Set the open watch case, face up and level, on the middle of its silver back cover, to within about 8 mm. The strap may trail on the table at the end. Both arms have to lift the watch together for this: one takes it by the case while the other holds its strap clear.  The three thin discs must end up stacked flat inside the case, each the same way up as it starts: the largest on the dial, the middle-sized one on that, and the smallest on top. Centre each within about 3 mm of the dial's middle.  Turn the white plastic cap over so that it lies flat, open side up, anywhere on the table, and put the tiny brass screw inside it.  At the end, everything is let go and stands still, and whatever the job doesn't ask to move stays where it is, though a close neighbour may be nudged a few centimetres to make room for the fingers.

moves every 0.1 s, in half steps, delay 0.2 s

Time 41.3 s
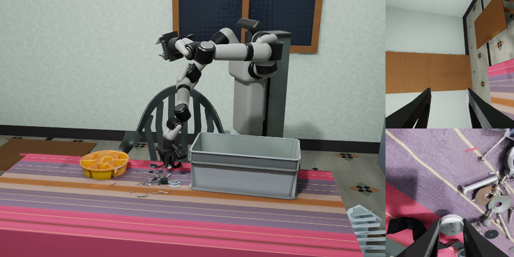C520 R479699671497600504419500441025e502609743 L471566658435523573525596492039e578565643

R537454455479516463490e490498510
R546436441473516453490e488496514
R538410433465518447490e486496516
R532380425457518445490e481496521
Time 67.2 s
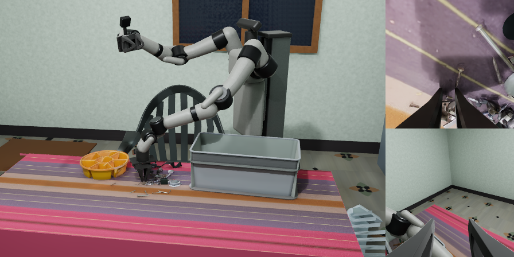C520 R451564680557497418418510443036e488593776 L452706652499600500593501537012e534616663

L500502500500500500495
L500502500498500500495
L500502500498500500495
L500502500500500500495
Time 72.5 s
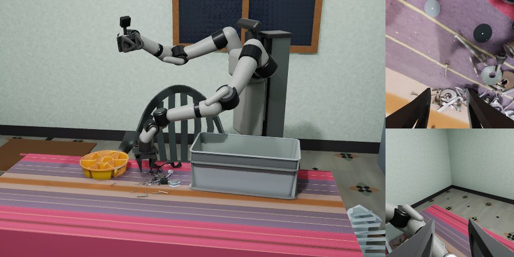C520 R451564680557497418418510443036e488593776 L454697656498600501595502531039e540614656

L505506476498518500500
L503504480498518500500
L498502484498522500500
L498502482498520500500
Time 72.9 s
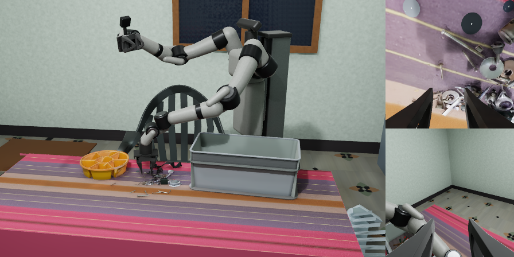C520 R451564680557497418418510443036e488593776 L455699655499600501599501513034e540614655

L496498486498510502500
L496496488500510502494
L494496490500516502494
L496498484498516502500
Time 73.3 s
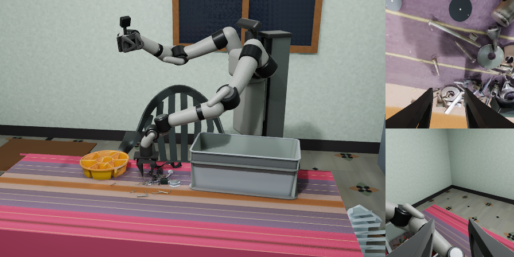C520 R451564680557497418418510443036e488593776 L456700652500600500600500501033e540614655

L496498486498516502500
L494498490500510502500
L492496492500510502500
L492498494500514502500
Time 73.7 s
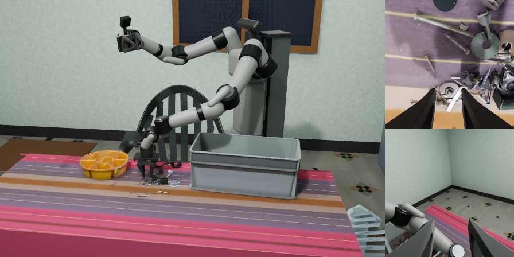C520 R451564680557497418418510443036e488593776 L457701650500600500600500490028e540613655

L494498494500516502500
L494498490500518502500
L494498494500512502500
L492498496500510504495
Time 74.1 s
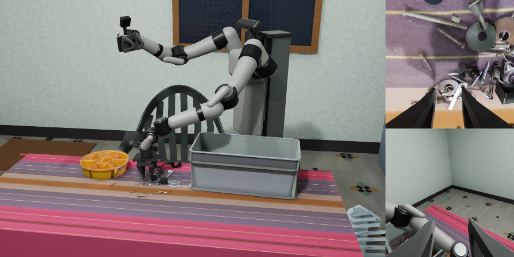C520 R451564680557497418418510443036e488593776 L457702648500600500598500480028e539613656

L492498496500514504495
L496498494500510502500
L496498496
L494496500
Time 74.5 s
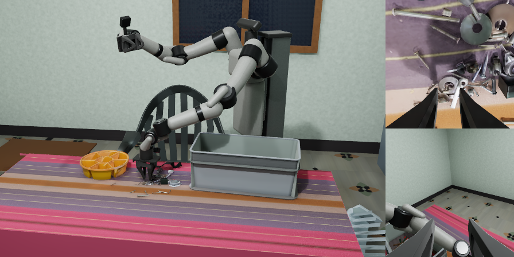C520 R451564680557497418418510443036e488593776 L457702647499600500596500471024e537613657

L494496500
L494496500
L494496500
L494496500
L498498498
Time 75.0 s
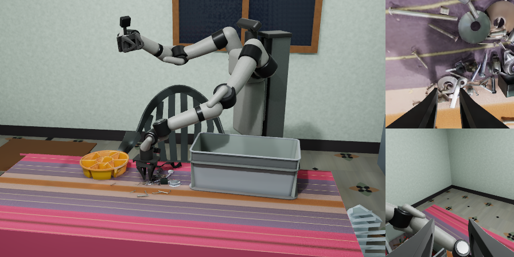C520 R451564680557497418418510443036e488593776 L457702647499600500595501470024e537613657

hold
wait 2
L500502500500502500488
L502504502500504500488
L502508506500504500494
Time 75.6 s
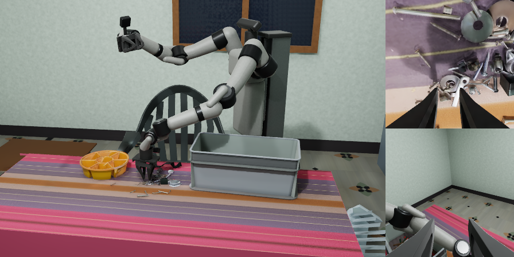C520 R451564680557497418418510443036e488593776 L456702647499600500595501470020e537613657

L502508508500506500500
L504510510
L504508508
L502510506500502498500
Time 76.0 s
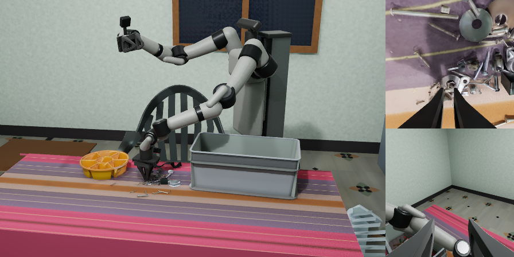C520 R451564680557497418418510443036e488593776 L456702647498600499594502467011e537613658

L502510504
L502512508502504500500
L502510506
L504510504
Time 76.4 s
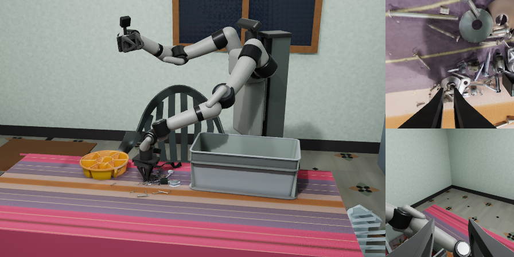C520 R451564680557497418418510443036e488593776 L456703647498600499594501465011e536613658

L504508504
L502504506
L502504504
L502506504
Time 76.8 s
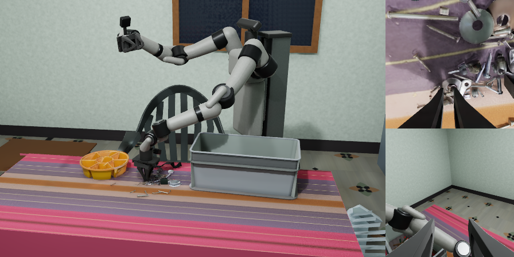C520 R451564680557497418418510443036e488593776 L456703647498600499594502465011e536614659

L502504504
L502504502
hold
hold
L500504500
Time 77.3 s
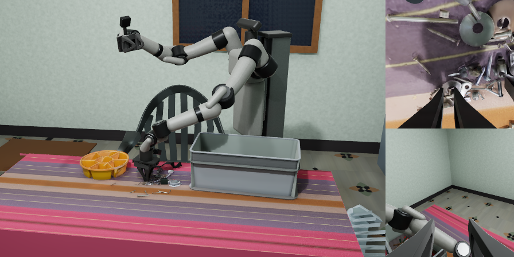C520 R451564680557497418418510443036e488593776 L456704648498600500594502465011e536614659

L502506500
L502508502
L500508502
L500506500
L504506500
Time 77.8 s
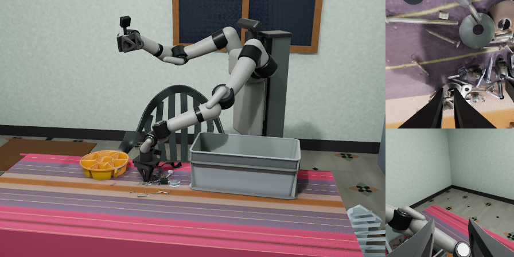C520 R451564680557497418418510443036e488593776 L456704648498600500593502465011e536614659

L504506500
L504506500
L504506500
L504506500
L504506500
L504506500
L504504500
L504504500
L502504500
L502504500
L504504500
L504504500
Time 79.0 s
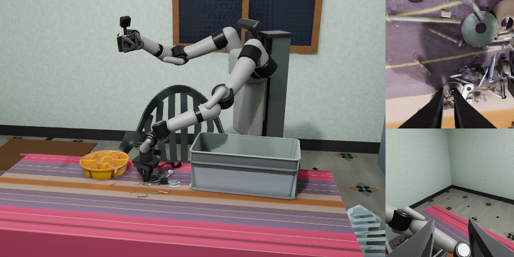C520 R451564680557497418418510443036e488593776 L455705648497600500594502465011e535614659

hold
L502498502
L502494502
L502496504
L502496506
L502500504
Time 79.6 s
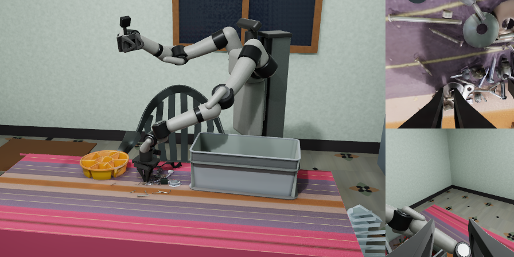C520 R451564680557497418418510443036e488593776 L455704648497600500594503465011e535614659

L502502502
L502504502
L500502504
L502502500
L502504498
L502504498
L504504498
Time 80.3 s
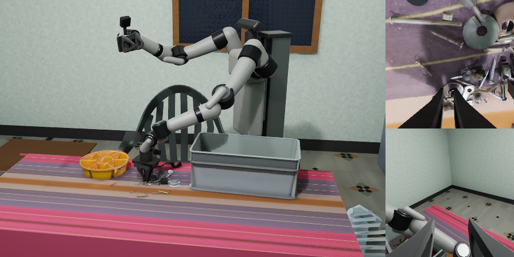C520 R451564680557497418418510443036e488593776 L455704649497600500594503465011e536614659

L504504498
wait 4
L500498500
L498494502
L498490500
L498484500
L496480504
L498480500
